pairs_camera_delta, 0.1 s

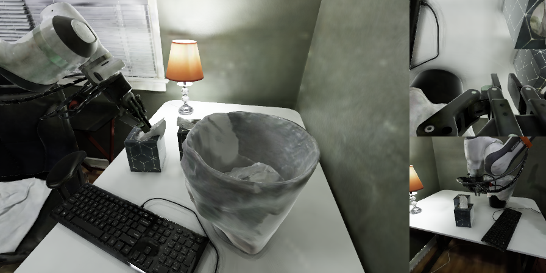R -178 -29 640, 47 75 46, 3 -54 84, 18. Camera 522, -1 -85 -53

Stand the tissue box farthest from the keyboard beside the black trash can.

position x=+73 y=-20 z=+28 rotation rx=-0.1 ry=-2.2 rz=+8.0 grip=+22
